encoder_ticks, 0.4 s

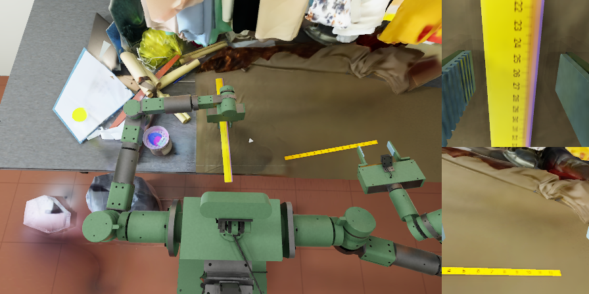R joints 152 17 -70 -141 112 87 37, 261 -470 303, 92 0 -40, 12 -95 27, 86. L joints -4 95 -3 -79 -94 93 -91, 455 17 26, -1 0 -100, 11 -99 0, 48. Camera -28 40 1119, 33 -1 -95, 2 -100 2
3777,2236,1250,441,3325,3033,2468,86,2001,3127,2017,1147,978,3108,1017,48

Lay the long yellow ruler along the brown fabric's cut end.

3777,2236,1250,441,3325,3033,2468,86,2004,3129,2020,1150,981,3105,1020,47
